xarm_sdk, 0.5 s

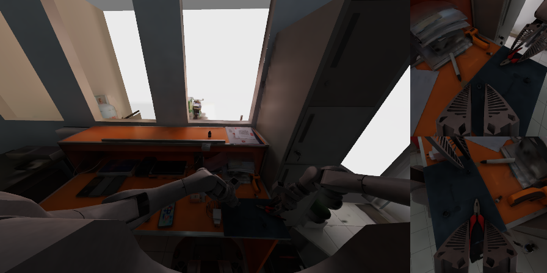R 192 -372 25, 13 31 -94, 93 -37 0, 42. L 228 -163 48, 36 -43 -82, -76 -65 0, 38. Base. Camera -232 24 735, 89 1 -46, 1 -100 0
right.set_servo_cartesian([191.8, -372.4, 25.3, 179.8, -19.8, 68.6])
right.set_gripper_position(296)
left.set_servo_cartesian([227.8, -163.1, 47.6, 179.7, -34.5, -49.5])
left.set_gripper_position(267)
base.move(0.0, 0.0, 0.0)

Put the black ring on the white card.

right.set_servo_cartesian([193.7, -371.8, 26.8, 179.6, -19.9, 68.8])
right.set_gripper_position(0)
left.set_servo_cartesian([229.2, -174.5, 40.0, 179.7, -34.5, -49.3])
left.set_gripper_position(264)
base.move(0.0, 0.1, 0.0)
